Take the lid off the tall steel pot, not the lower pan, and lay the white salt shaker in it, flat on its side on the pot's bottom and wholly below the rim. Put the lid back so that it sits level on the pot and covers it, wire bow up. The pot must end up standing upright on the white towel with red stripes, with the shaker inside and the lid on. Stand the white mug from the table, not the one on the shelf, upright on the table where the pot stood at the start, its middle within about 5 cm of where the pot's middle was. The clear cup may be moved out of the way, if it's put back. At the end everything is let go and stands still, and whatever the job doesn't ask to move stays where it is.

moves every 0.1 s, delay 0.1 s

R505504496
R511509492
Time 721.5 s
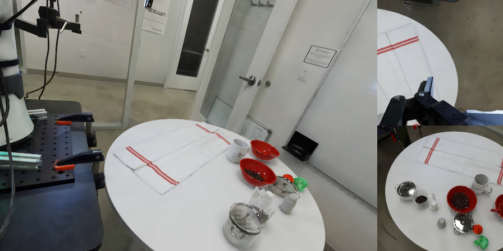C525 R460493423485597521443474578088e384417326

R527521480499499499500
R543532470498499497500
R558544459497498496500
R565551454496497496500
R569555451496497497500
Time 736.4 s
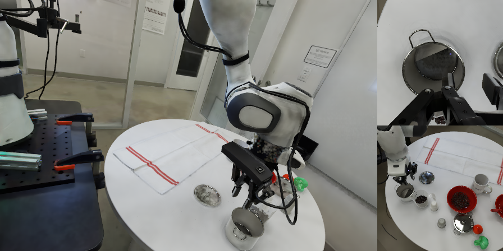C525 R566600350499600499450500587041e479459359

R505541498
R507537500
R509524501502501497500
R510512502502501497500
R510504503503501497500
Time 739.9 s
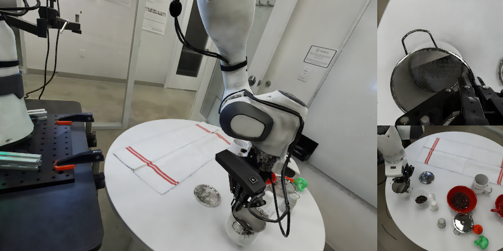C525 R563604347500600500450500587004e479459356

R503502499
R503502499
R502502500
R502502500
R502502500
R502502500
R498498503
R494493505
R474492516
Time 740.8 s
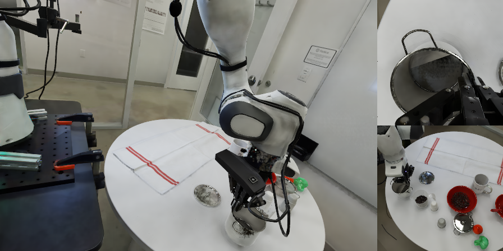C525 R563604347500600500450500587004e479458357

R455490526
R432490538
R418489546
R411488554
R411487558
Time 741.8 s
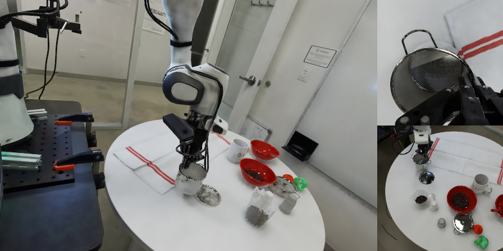C525 R524604386498600499449500586004e464445376

R499492591
R507498583
R512505575
R512520550
R511532529
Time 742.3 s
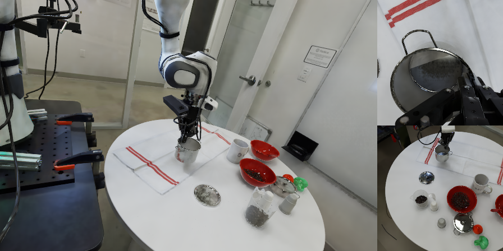C525 R521601420500600501449499586004e456447389

R509534510
R507532501
R506524501
R506517502
R505510504
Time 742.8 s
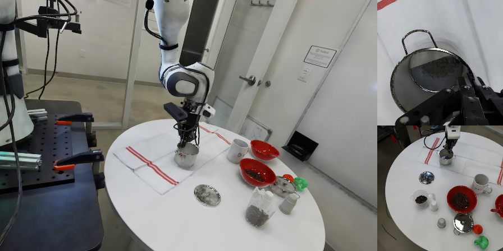C525 R522611424499600499449501586004e458456395

R505506504
R504503504
R503503504
R503503503
R502503503
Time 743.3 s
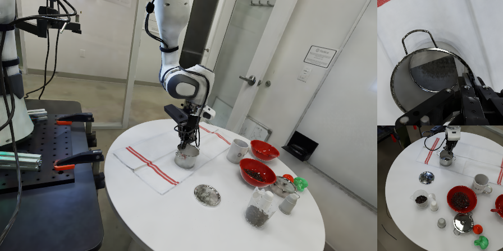C525 R523612424499600498449501586004e459457395

R502501503501501499538
R501499502501501499538
R501499501500500500535
R500499501500500500525
R499499501500500500516
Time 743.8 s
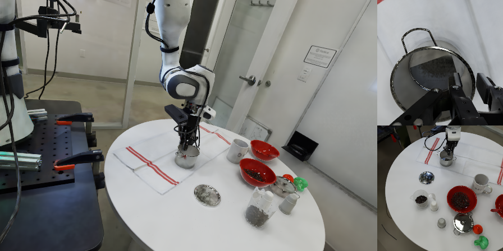C525 R524612425500600500450500587031e459457395

R499500500500500500506
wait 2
R499493500
R499485499
R501468498
R502452496
R514451485500500500514
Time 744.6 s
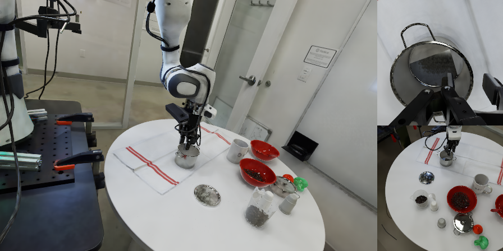C525 R525609426501600501451500587042e459456394

R522457474499501500514
R539471459499501500510
R552483449500501500500
R564491444500500500500
R572495445501500499500
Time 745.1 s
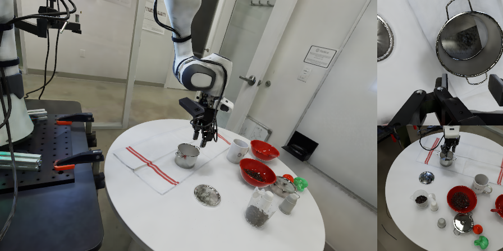C525 R540598416505600502454501589055e461451387

R576498449501499498500
R577502453501499498500
R577504456501499498500
R577505458501498499500
R579505458502498498500
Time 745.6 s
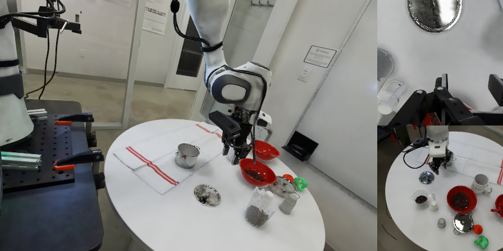C525 R568595393510599503458501591055e473458376

R580505458502498498500
R576505462502498498500
R571506466502498498500
R555506478501497499500
R542507487501497500500
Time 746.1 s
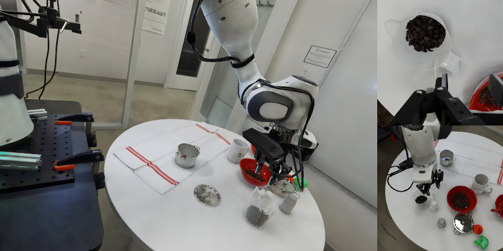C525 R595594375514599506461500592055e482472365

R525506498500496500500
R514505505500496500500
R506504508499496501500
R502502507499496501500
R500501505499496502500
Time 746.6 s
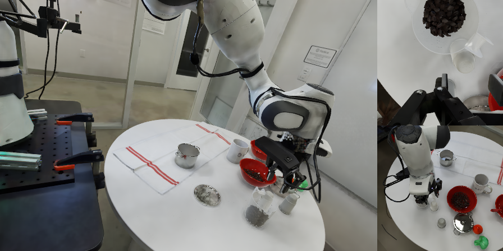C525 R603596372515599506461500592055e485482361

R499500504499497502500
R499500503499497501500
R500500502
hold
hold
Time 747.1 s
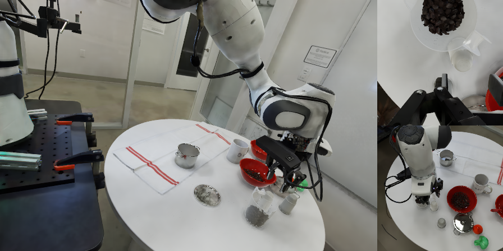C525 R603596373514599506459500591055e486483361

hold
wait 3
R501507498
R503515498500501500500
R505525498
R506533498500502500500
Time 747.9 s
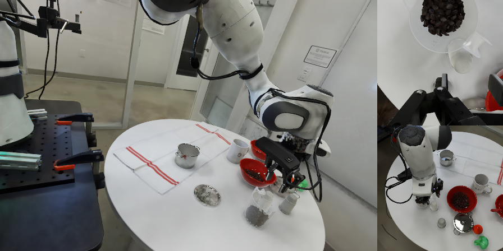C525 R603598373514599506458500591055e486485361

R506534498
R506532498501503500500
R505526499501503499500
R504520499501503499500
R504512500501503499500
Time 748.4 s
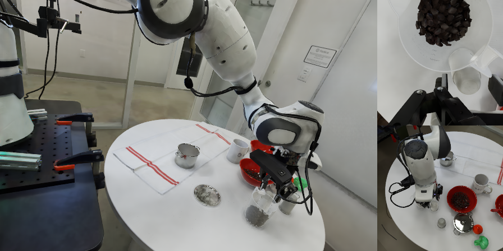C525 R603610373513599505457501590055e486496361

R505505500501504499500
R506501499501504499500
R505499498501504499500
R504500498501503499500
R503500497501503500500
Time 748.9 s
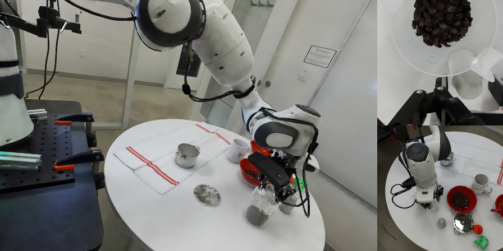C525 R604612373513599505458501591055e486499360

R502501498501503500460
R501501499501502500460
R500501500501501500460
R500501502501500500460
R499501502501500500463
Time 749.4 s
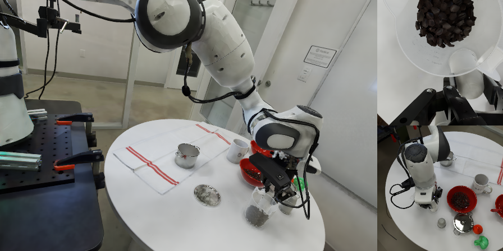C525 R604612372514599505460501592038e486500360

R499501502501500500463
R500494501500500500463
R501488501
R503479500
R504470500
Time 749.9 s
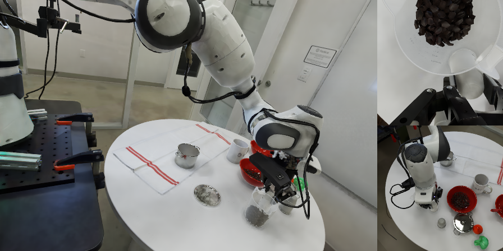C525 R605611373514599506460500592038e486500360

R504467499
R502467498
R499476498
R496484497
R494491497
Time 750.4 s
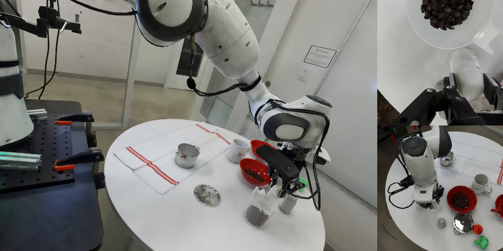C525 R608603373515599506460500592038e487496359

R493494497
R493495497
R493495497
R493495497
R493496497
R494499498
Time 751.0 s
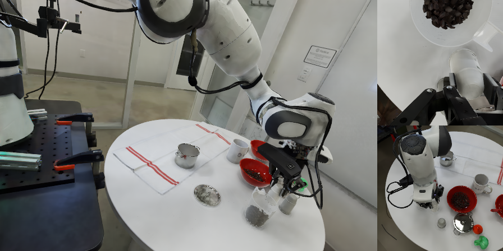C525 R608601373515599506460500592038e487494359

R495501499
R497502500
R499502500
hold
R502501499
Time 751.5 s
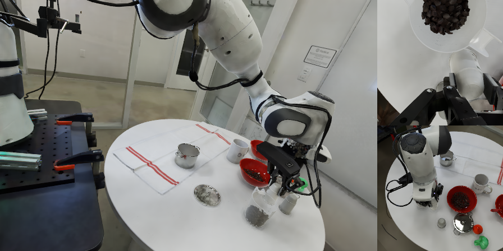C525 R606601373513599506460500592038e486492360

R503500499
R503500500
R502500501
R502500501
R502500501
R502500501
R502501501
R502493501
R502486501
R501467501
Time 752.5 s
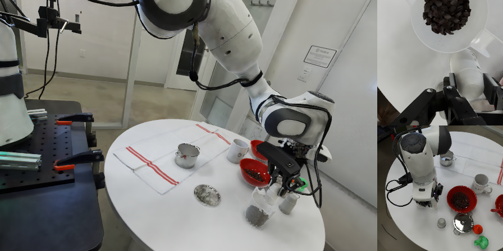C525 R606600372513599505460500592038e486491360

R499450502500501500490
R488449506500508501490
R477453510500516503490
R461473518500528504490
R450490525500537504490
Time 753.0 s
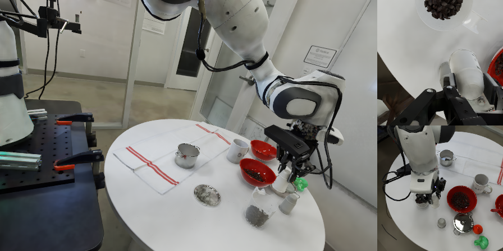C525 R608585375517599504468501595038e484480363

R444502529501544503490
R443508530501547502490
R444511528501549501490
R447511525502550500490
R450513524502550500490
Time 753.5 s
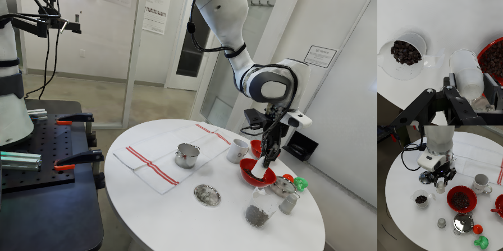C525 R593586386513599496514502599038e478469376

R453515523502550500490
R455517524502551500490
R457519524501551500490
R458521525501550500490
R459524525500550500490
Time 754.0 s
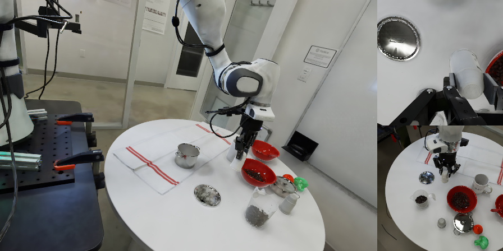C525 R575592397509599489574501567038e468467390

R463530523499546500490
R467534520498542500490
R478541513498529500490
R487546507499518500490
R496541502500510500490
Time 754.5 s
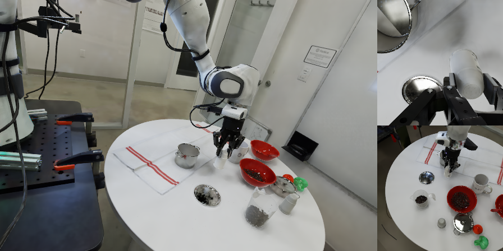C525 R562601405503599485597501524038e462471399

R503534502501506500490
R506527505502504499490
R507521507502503499490
R506516508503502499490
R506513509503502499490
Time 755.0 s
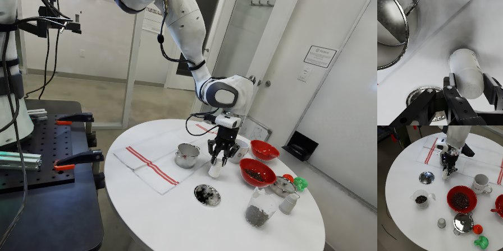C525 R560610403502598482598502519038e463478401

R505511508503502499490
R505511508503502500490
R504510508503502500490
R504511507503502500490
R503508506503502500528
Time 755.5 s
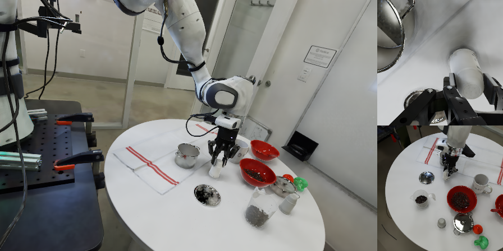C525 R561611404502598483598501518038e463479401

R502504504502501500528
R501501503501501500528
R500501502501500500519
R499500502500500500509
R499500502
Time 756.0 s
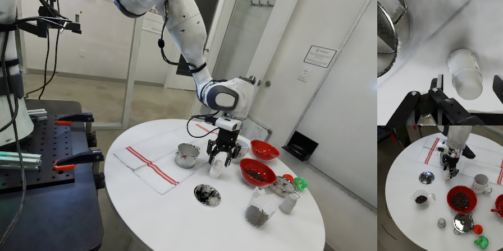C525 R562612405502599484599500517065e464480400

hold
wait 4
R499492500
R499484500501500500500
R499470497509501501500
R499456493518502502500
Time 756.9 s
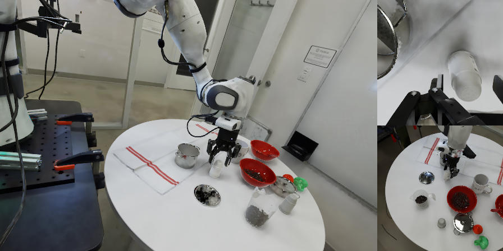C525 R562611406502599485599500517065e465479399

R497458486534503504500
R493465481547503506500
R491474477556503507500
R492478475559503506500
R491480479560502506500
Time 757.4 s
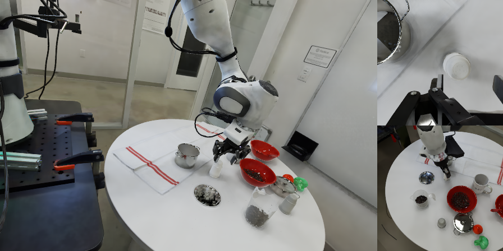C525 R564604401498595532600499509065e475468379

R492483485560501505500
R494489491552500503500
R500498495544500501500
R502512502529499500500
R502522509517499500500
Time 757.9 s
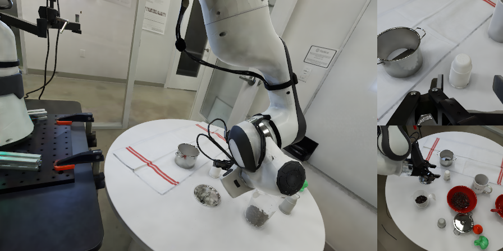C525 R562600391496553585600502504065e485473345

R502519513508498499500
R501511514504497499500
R501502511502497499500
R500498506
R499498503
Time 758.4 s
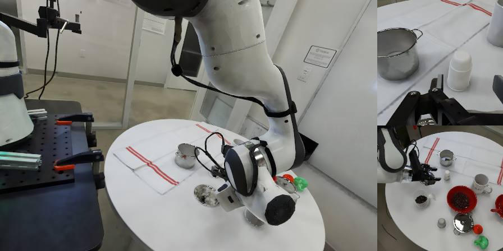C525 R563605393496544590600501503065e487484340

R497499502
R496501502
R496502501
R497502500
R499502499
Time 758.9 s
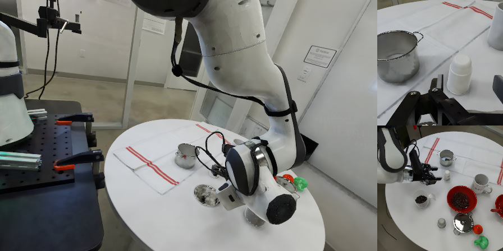C525 R562604394495543590600501505065e487484340

hold
hold
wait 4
R499505506
R498509513
R498520529
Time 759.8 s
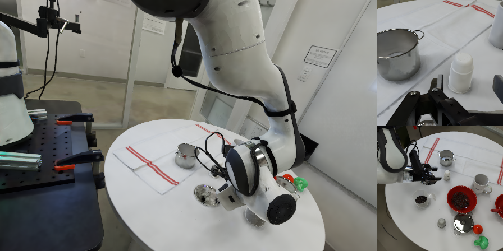C525 R562605394494543590600501506065e487485341

R497529544
R499529544
R501526538
R505517522
R508508509499502499500
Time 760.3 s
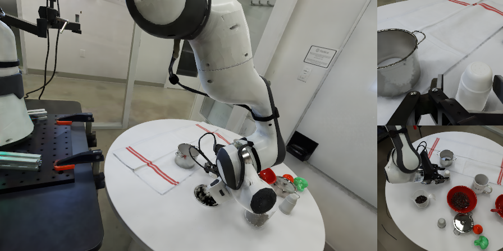C525 R559613408492542590600502508065e488491347

R509503500499503499500
R509501498499503499500
R507501498499503499460
R506502498499503500460
R504501499499503500460
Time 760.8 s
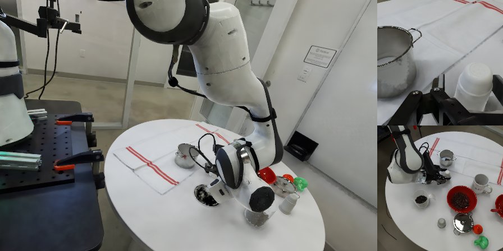C525 R560614409493543590600501508062e488493348

R502501500500502500460
R501500501500501500460
R499500501500500501460
R499491499500500501461
R499482498
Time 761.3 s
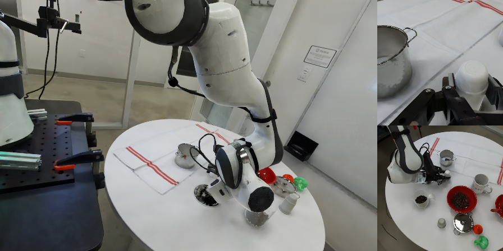C525 R562614409495543590600500505040e488493347

R499473497
R498465496
R495469497
R492476497
R490484498
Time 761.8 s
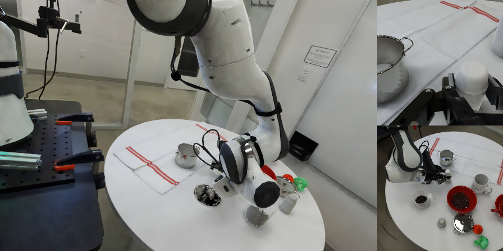C525 R564609409496543590600499505040e488489347

R489489498
R490491498
R492492498
R495493498
R497496499
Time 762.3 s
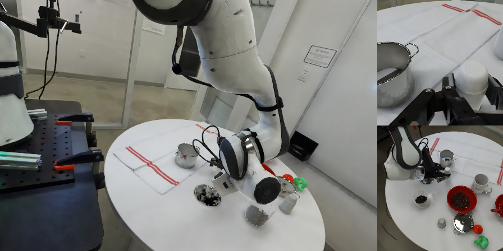C525 R562606408495543590600501505040e488486347

R499498499
hold
R500502499
R500502499
R500502500
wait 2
R500502501
R500502500
R501502500
R501502501
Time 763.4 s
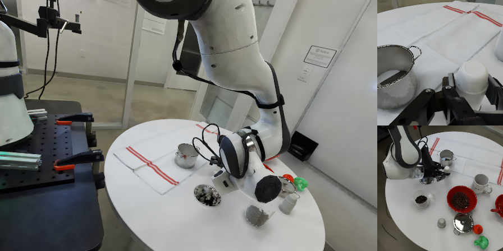C525 R561605408495543590600501505040e487483346

R501502501
R501502501
R501494501
R502486501
R500466501498500499490
R498446501496500499490
R489447502490499498490
R480454501485499497490
R467473503473498495490
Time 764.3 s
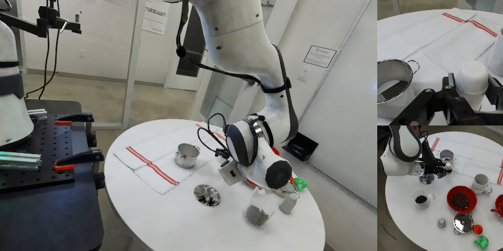C525 R563594409494546589600500507040e485475349

R456487504463498494490
R447494506454496492490
R442494506449495490490
R442492504446494489490
R444490501446493487490
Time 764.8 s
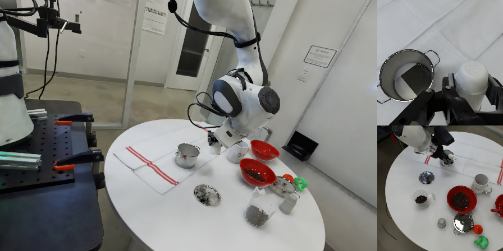C525 R551592413494582556599497514040e473454367

R448492498447493487490
R451494496448492487490
R458505495453493488490
R466516494457493489490
R479526491470495493490
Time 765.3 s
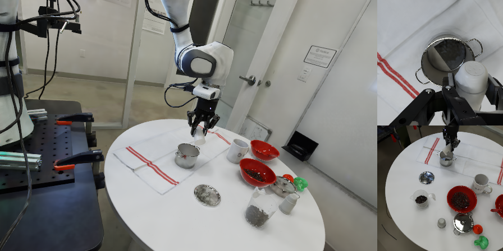C525 R533590418503600492596499527040e448448397

R492532488481497495490
R504525487490498498490
R509515488495499500490
R508507492
R504503497
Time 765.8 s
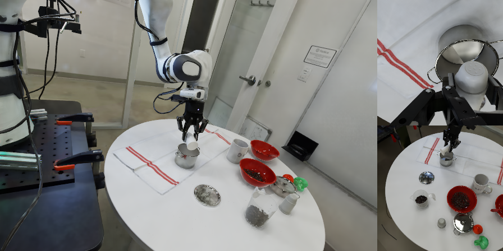C525 R528598416510595470595499530040e439457410

R500502499
R498503499
R498503499
R498503500
R498503501
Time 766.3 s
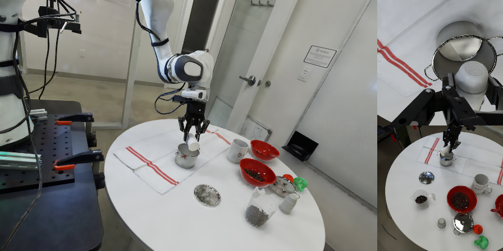C525 R529598415510595470595500530040e439457410

R498502501
hold
hold
hold
hold
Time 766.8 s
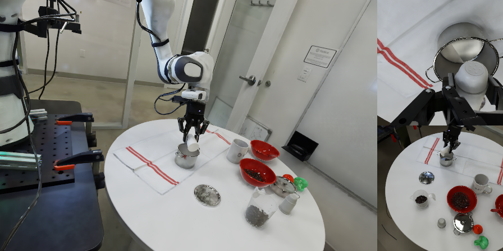C525 R529598415509595470595501531040e440457410

hold
R499500503
R499501505
R499501505
R499501503
R499508501
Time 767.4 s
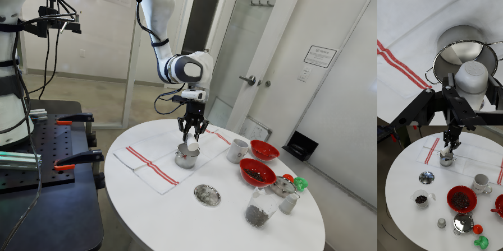C525 R529599416509595470595501531040e440458410

R500516500
R500525499
R502533499
R504534500
R505534501501501497490
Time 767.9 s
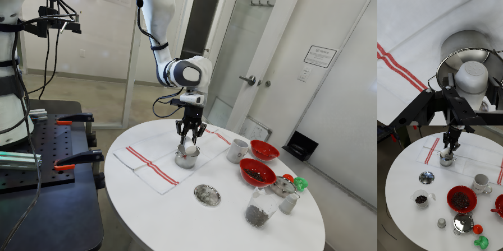C525 R527604416507595470595503532040e442460410

R505528502502502497490
R504524502502502497490
R504516503502502497490
R504510503502502497490
R504506503502502497490
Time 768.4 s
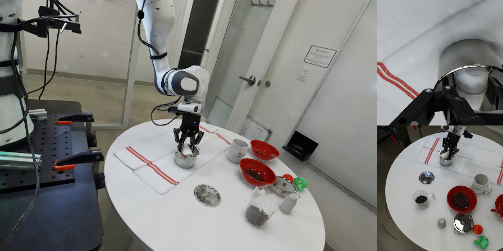C525 R527612415507595469595503532040e444466412

R504505503502502497490
R504504503502502497490
R503505502502502497490
R503505501501502498490
R501504501
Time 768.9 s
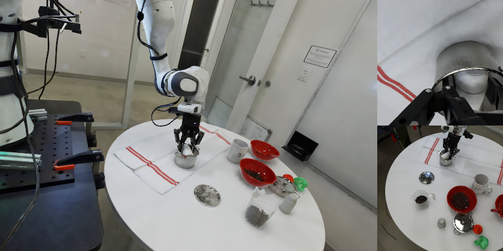C525 R528613416508595471595501532040e444467412

R501502501500501499514
R501499501500501499505
R500498501500500500505
R499498500
R499498500
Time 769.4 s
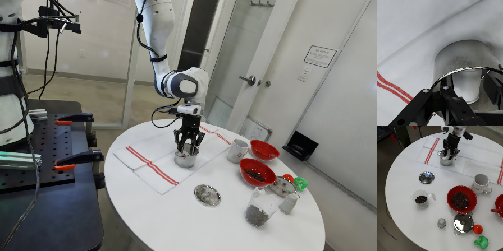C525 R529614416509595471595500531044e444468412

R499498500
R499498500
R499498500
R499498499
R499498499
R499498499
R499498499
R499498499
R499498499
R499498499
R498490500
R498481502
R497465502501503500495
R495453501503505500495
R494453490510516500495
